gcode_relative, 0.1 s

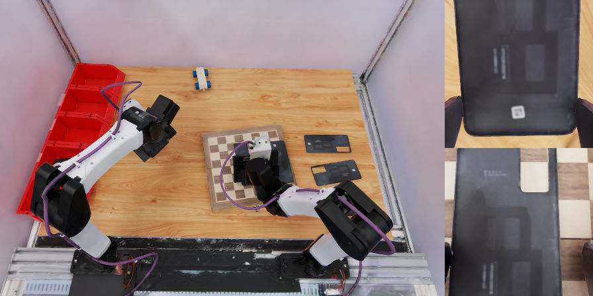R 311 -128 46, 87 14 -48, 17 -99 0, 92. L 329 181 141, 46 30 -84, 72 -68 14, 76. Camera -157 -26 992, 49 0 -87, 2 -100 1

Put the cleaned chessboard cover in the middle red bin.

T1 G91 G1 X-0.5 Y0.3 Z-0.1 A0.0 B0.0 C0.0 S92.0
T2 G91 G1 X5.1 Y12.1 Z2.1 A-0.8 B0.3 C2.0 S62.3
